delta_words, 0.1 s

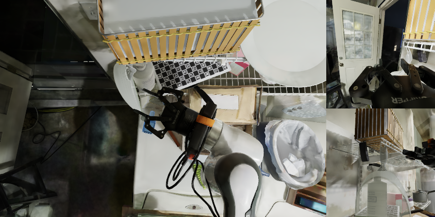R -59 571 111, -91 -8 41, 42 -7 91, 56. Camera 1202, 0 99 16, 100 0 0

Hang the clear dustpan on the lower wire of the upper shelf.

R left 2 down 6 near 7 tipaway 1 cw 1 tipright 1 close 1
